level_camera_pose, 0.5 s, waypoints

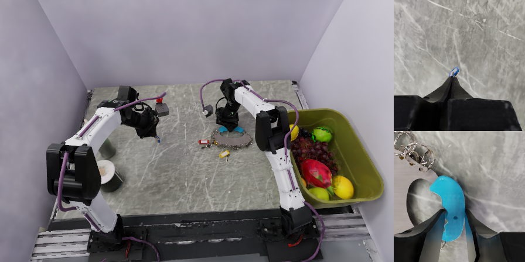R 142 865 615, -24 97 -6, -1 6 100, 28. L -183 742 501, 58 77 26, 42 -1 -91, 2. Camera 881, -1 82 57, 100 2 0
R535716404476597494499506600028 L454686375558577526542499409002

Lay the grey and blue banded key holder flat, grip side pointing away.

R539715408477597496499504600000 L454686375558577526542499409000
